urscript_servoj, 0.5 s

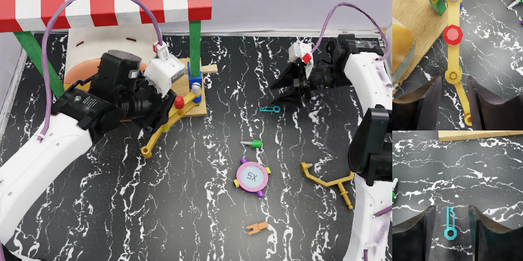R joints -3 145 127 -74 -71 -92, 494 -185 85, 3 94 -34, 100 -3 1, 43. L joints -25 92 79 -34 14 14, 367 99 186, 51 -50 -70, -69 -72 0, 33. Camera -7 10 853, 44 1 -90, 3 -100 0
servoj([-0.0536, 2.5386, 2.2136, -1.2872, -1.2330, -1.6027]) # right
rq_move(133) # right
servoj([-0.4306, 1.6063, 1.3765, -0.5884, 0.2459, 0.2440]) # left
rq_move(162) # left

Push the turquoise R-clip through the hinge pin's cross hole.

servoj([-0.0859, 2.6592, 2.4142, -1.5570, -1.2065, -1.7933]) # right
rq_move(132) # right
